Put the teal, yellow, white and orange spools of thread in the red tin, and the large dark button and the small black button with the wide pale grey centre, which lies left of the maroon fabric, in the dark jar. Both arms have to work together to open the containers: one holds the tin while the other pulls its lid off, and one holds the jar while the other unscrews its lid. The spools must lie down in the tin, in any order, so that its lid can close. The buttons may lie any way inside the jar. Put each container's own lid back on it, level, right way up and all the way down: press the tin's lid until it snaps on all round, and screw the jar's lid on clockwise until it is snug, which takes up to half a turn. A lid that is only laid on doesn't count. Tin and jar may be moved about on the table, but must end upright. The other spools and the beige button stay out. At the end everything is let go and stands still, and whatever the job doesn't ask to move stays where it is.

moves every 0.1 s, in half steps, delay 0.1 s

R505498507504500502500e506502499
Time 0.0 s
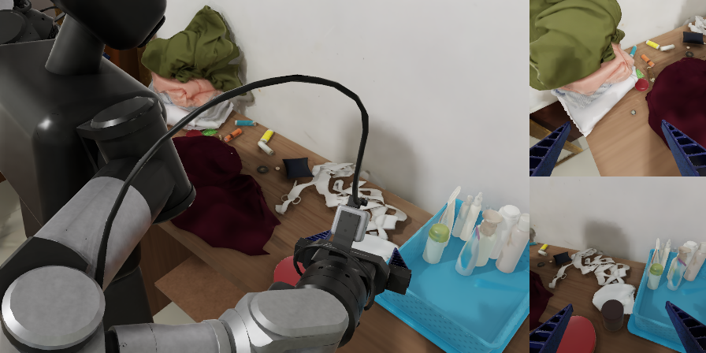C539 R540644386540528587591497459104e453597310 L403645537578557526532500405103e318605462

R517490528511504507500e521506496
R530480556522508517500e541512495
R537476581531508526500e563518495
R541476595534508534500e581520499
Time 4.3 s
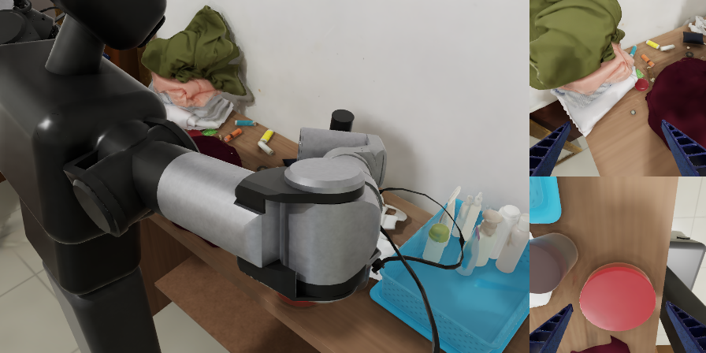C539 R524682399499600500432499427104e514588337 L404646537579556525532498405103e318608463

L544538469477502487500e506556517
L561546457472506485500e511570523
L579550445468508482500e519582530
L594548432464512482500e528588535
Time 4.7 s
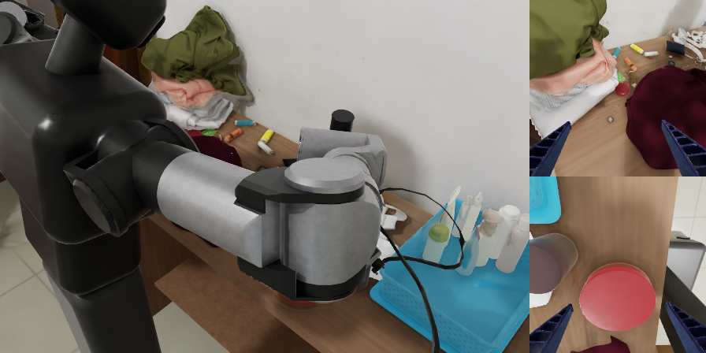C539 R524682399499600500432499427104e514588337 L416656529585552513529475408103e321621467

L608542418464518482500e539592545
L620534407464524484500e549592550
L623524393463528488500e560588555
L620514383467530492500e570582556
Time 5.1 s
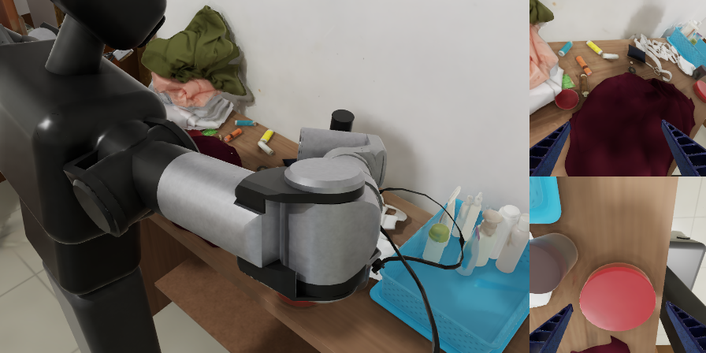C539 R524682399499600500432499427104e514588337 L439664510589543486512448416103e330639477

L611506376472534495500e576572555
L599498375478536497500e580560556
L583494379484534502500e581548552
L565492387490532503500e575538547
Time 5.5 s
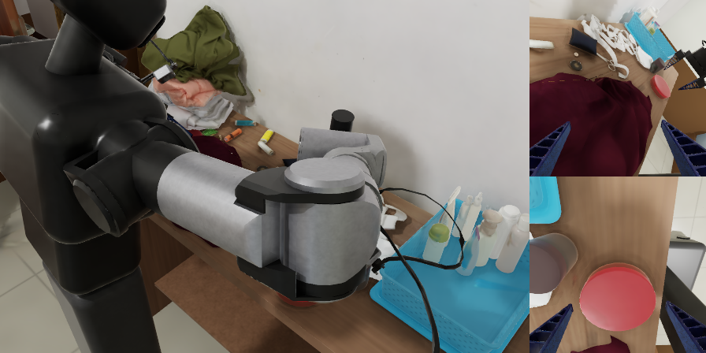C539 R524682399499600500432499427104e514588337 L460665485583538459493433426103e345652487

L548492399494530503500e568528540
L534494417495524505500e559518531
L523496440498518504500e544512523
L512498465500510502500e525506513
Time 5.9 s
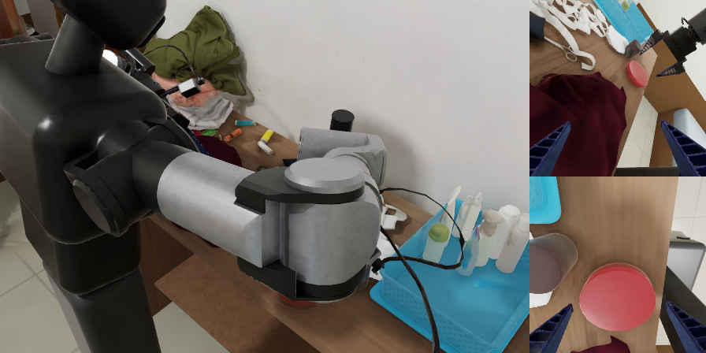C539 R524682399499600500432499427104e514588337 L467664469574538445484430430103e356656494

L504500486e509502505
L500498496
hold
hold
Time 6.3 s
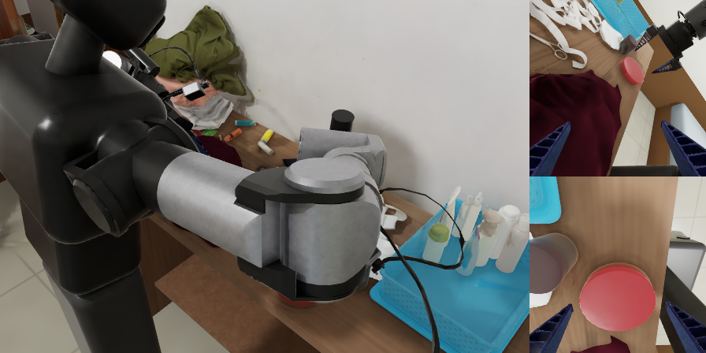C539 R524682399499600500432499427104e514588337 L468664466572539443483430431103e360657495

hold
L504502496e506502501
L521504492500502498500e518506504
L542508485502502496500e537512508
L561512475505504495500e553514512
L573514458507508493500e569514516
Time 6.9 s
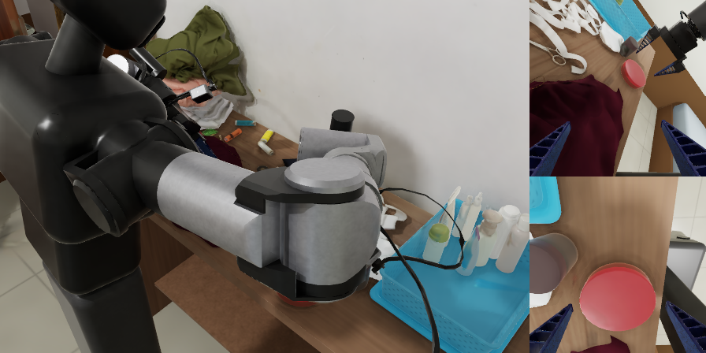C539 R524682399499600500432499427104e514588337 L476666463572539443480432429103e367659497

L583518445509510491500e581512517
L589520430513512491500e593508517
L586524415519516490500e601502514
L580526403526520487500e605494512
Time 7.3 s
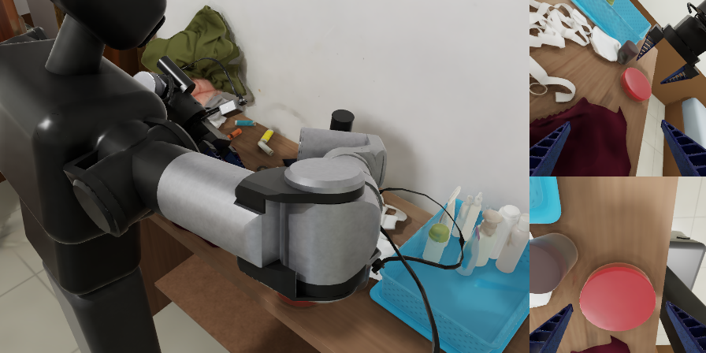C539 R524682399499600500432499427104e514588337 L494671450570540441469442424103e385660500

L571532395530522487500e606486508
L559534394532524486500e604478506
L546536399536526482500e597472501
L533538407539526480500e589468498
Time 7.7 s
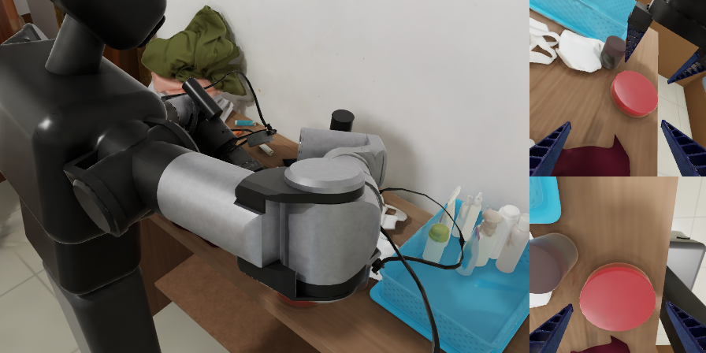C539 R524682399499600500432499427104e514588337 L507678429565547441451466420103e405656501

L522538418535526480500e579466495
L514538433532524482500e567468494
L510536451528520485500e553472492
L504526464521516488500e539478492
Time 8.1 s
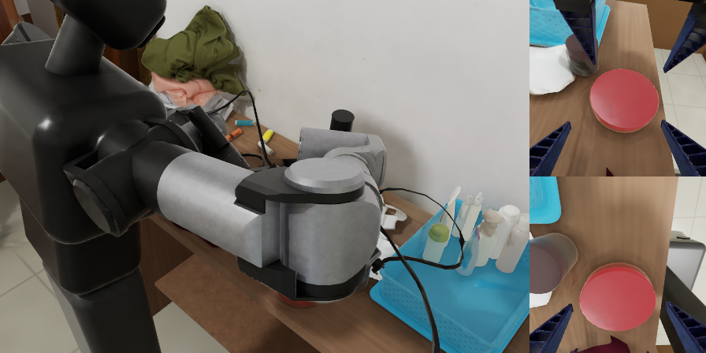C539 R524682399499600500432499427104e514588337 L511685414562552441435493424103e419651500

L502516482513508491500e523486497
L501504492504504496500e508494499
hold
hold
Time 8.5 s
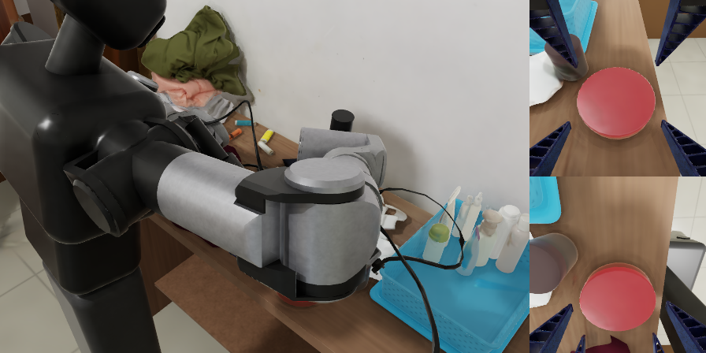C539 R524682399499600500432499427104e514588337 L511687412562553442432499427103e423648500

hold
hold
R500512500 L502510496
R500524500 L505522495
R500528502 L503528492
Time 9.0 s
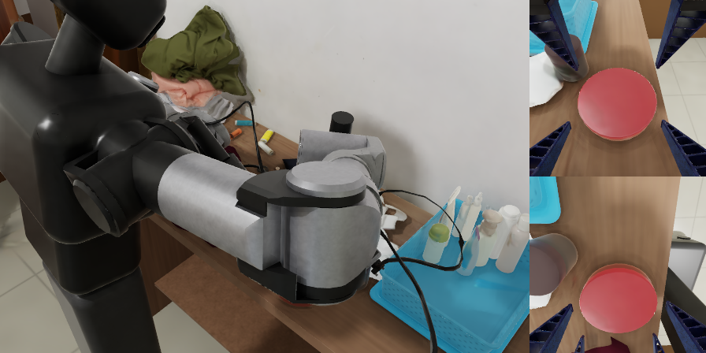C539 R524684400499600500432499427104e515590337 L512688411562553442432500427103e423649499

R500518500 L500520496
R500518500 L503518494
R502526500 L507522491
R498530500 L509526489
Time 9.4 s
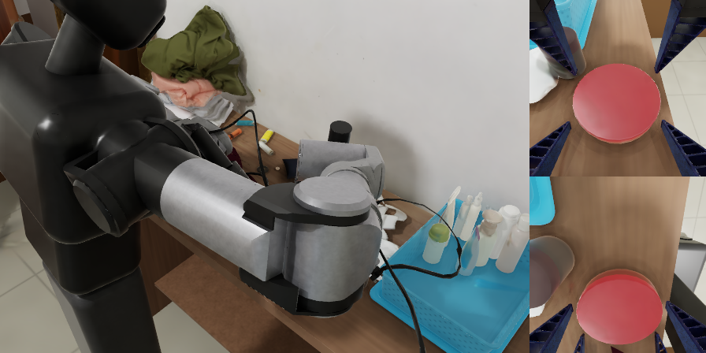C539 R524689400499600500432499427104e516595337 L513692410562553442432500427103e424650497

R500520500 L505518493
R500510500 L502510496
R502506500 L502506496
R500504498500498498476 L500504496500500500477e506492503
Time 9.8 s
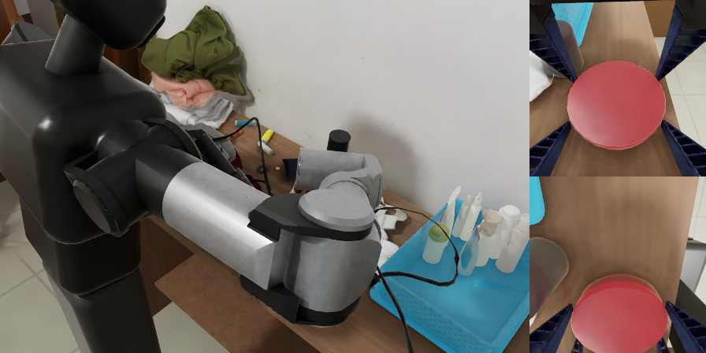C539 R524692400499600500432499427104e516598337 L514695409562553442432499427103e425651495

R500500498500498498476 L498502498500500500477e505492505
R500500498498500500483 L500500500500500498484
R500500498498500500483 L500500500500500500484
R498500500500500500483 L498502500500500500484
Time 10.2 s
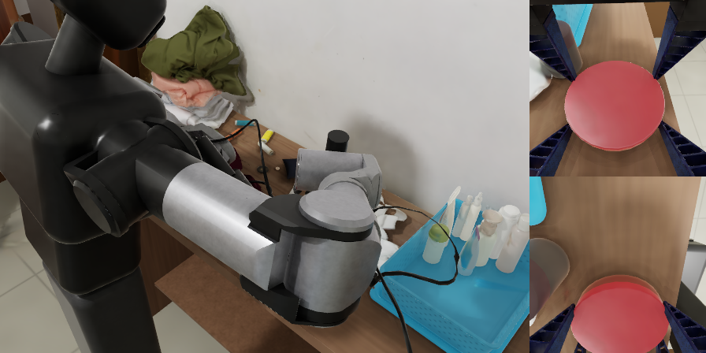C539 R524692400499600500432499427097e516599337 L514695408562553442432499427097e425650495

R500500500 L496508504
L491514507
R500500498502500498490 L493516507
R500498498507500495490 L493518505
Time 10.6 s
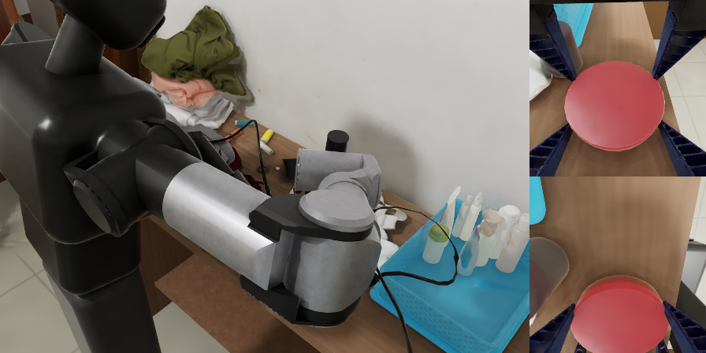C539 R524692400500600501432500427097e516597337 L514695409562551441432500427097e424651496

R500496498507500491490 L495518505
R500498498509500491490 L493518505
R500496500509500493490 L493518505
R500496500507500495490 L493518505e504494504
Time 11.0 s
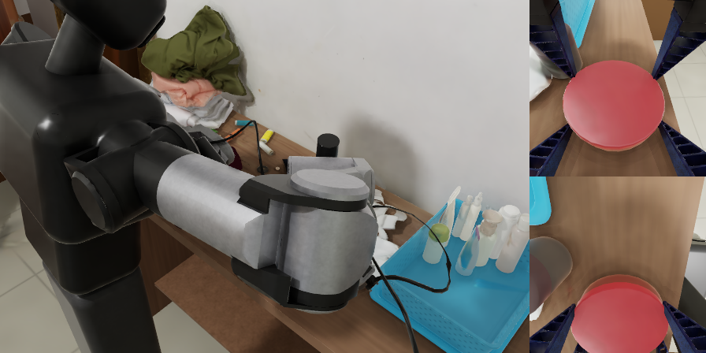C539 R524691400506600507432509427096e514588336 L514695409563551441432500427097e424651496

R498492500 L493518505e505492505
R498488500 L493518505
R500484502 L493518505
R500484502 L493518505
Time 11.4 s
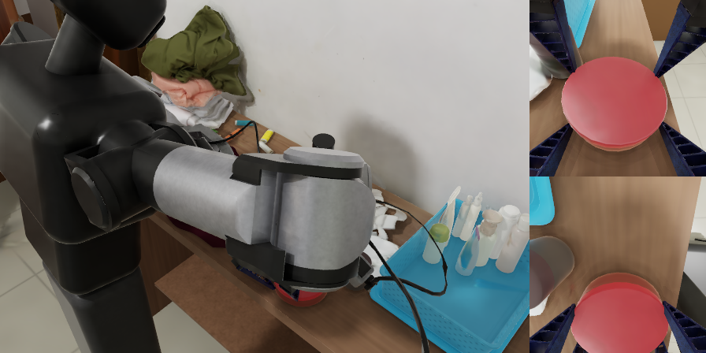C539 R524689399506600508432510428096e513584337 L514695408563551441432499427097e425650496

R502482502496498504490 L498508502
R502480504491498507490 L500498500
R505478511493500507490 L500500500504500502514
R505478509493500509490 L500500500502500502508
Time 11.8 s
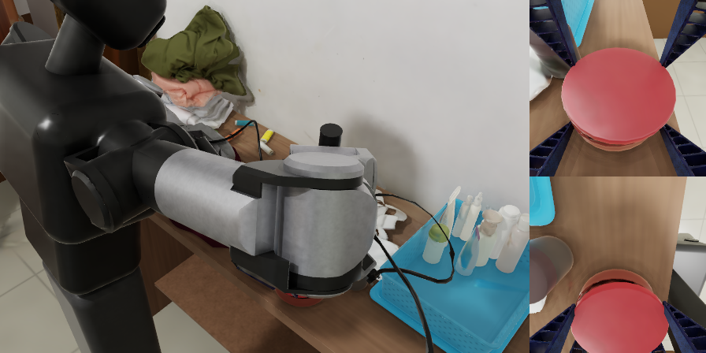C539 R523686399502600502432503427096e513584337 L514695409562552442432500427097e425649497

R510450499495500505490 L473478523500500502506
R515420492 L448456546
R524442485 L460458536498500500460
R522478484e478438516 L477470511498500500460
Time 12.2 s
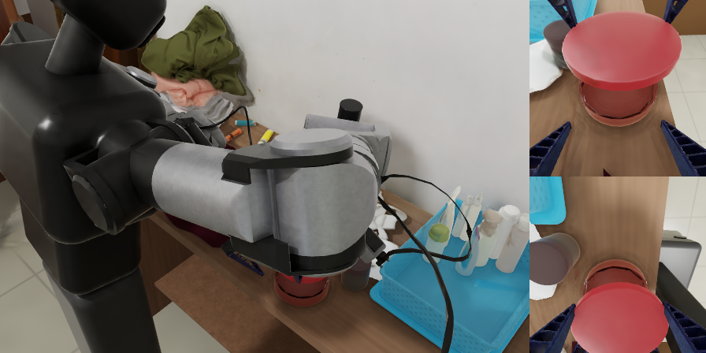C539 R526674397499600500432499426096e511577339 L508689415562553442432500427089e421646503

R514492485 L485476508498500500460
R516490488 L487476511500500500464
R518488488 L486476513500500500477
R519486490 L487474511498500500491
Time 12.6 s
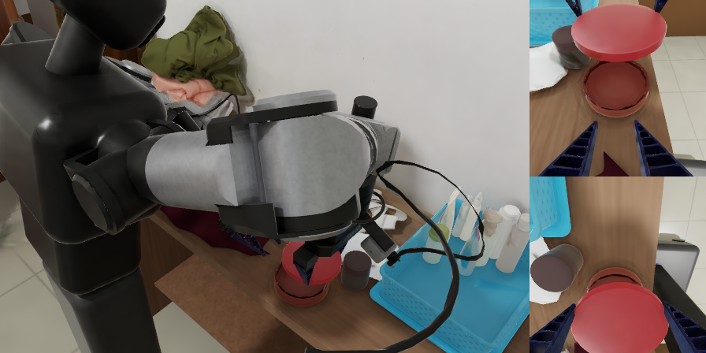C539 R528672394498600499432498426096e508569341 L505684417562553442432500427035e419644507

R517488490 L489476511
R517486490 L491474509
R519486488 L493474511500498500500
R521486488 L495474511500496500500
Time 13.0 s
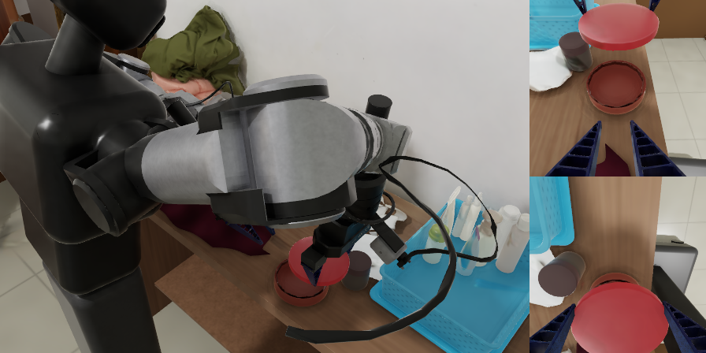C539 R531669391498600499432498426096e506566341 L502679420562553442432499426034e417642510

R519486488 L495472509
R519486488 L495472511500496500500
R519486488 L493472511
R515488492 L495480507
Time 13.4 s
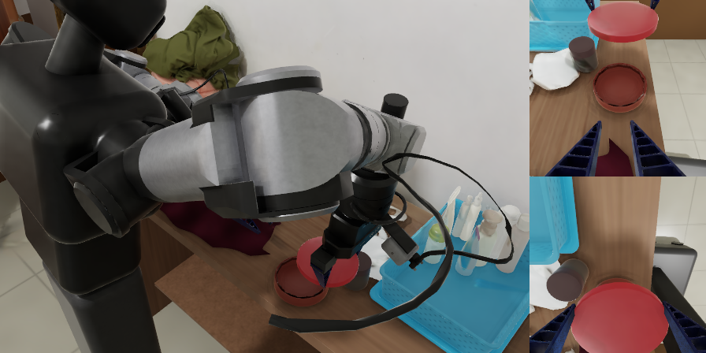C539 R535667389498600499432498426096e504564341 L501674422563553444434499425034e417640512

R529478479 L499468522500484502500
R546464465 L500452536499470506500
R557458458 L500440536497468506500
R555458458 L500442538498470504500
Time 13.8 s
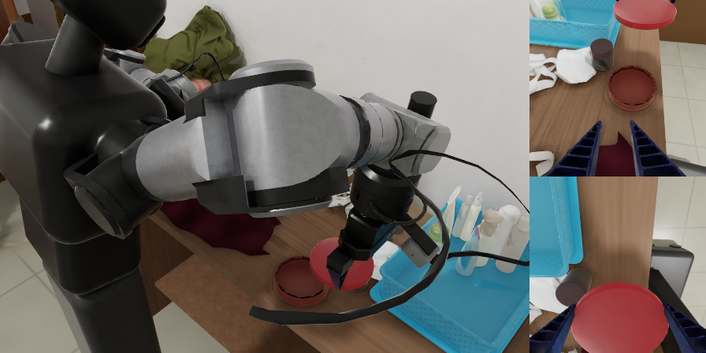C539 R542661382498600499433498426096e503563341 L501666430570556456449496414034e417639513

R535474476 L501464522498484500500
R515490494 L500486502
hold
hold
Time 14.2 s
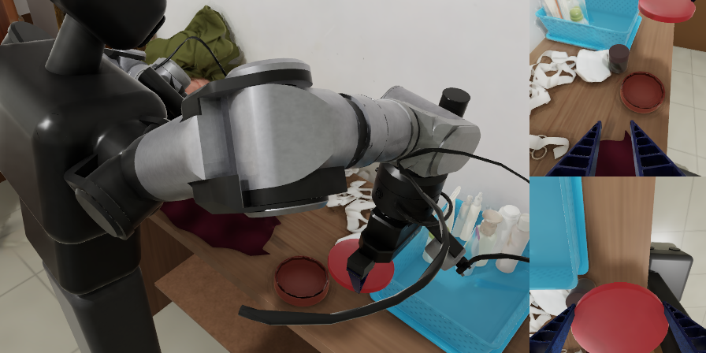C539 R546658379498600499432498427096e502562340 L501662432573556460455496411034e418638513

R504498502
R504498502
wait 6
L509506513500494502500e504500498
L530524550501476510500e506498497
L555546601500454518500e513496495
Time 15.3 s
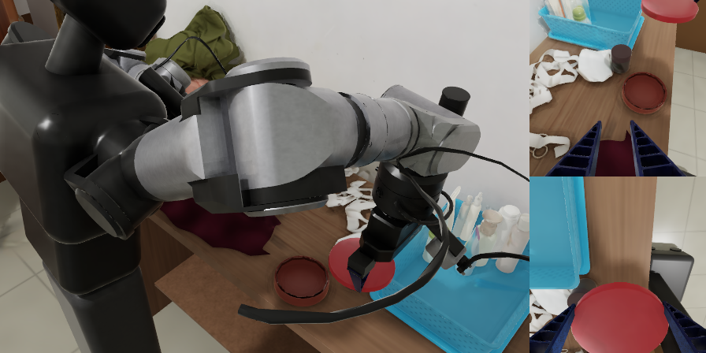C539 R546658379499600499432499427096e502562340 L504664437574558466462494408034e418638512

L570558647499436524500e515492496
L565568685499420526500e517492494
L550566711499406524500e519490494
L520564724499400524500e521490492
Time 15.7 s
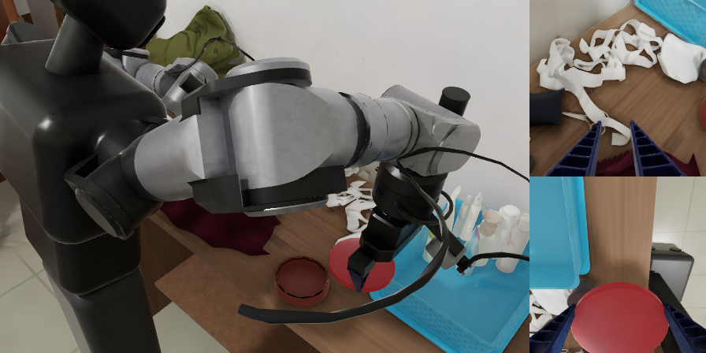C539 R546658379499600499432499427096e502562340 L515675468572570501512490401034e421637511

L492554723500398520500e519490492
L464542707502400514500e519490494
L447528677505410511500e517490494
L441518640507424507500e515490494
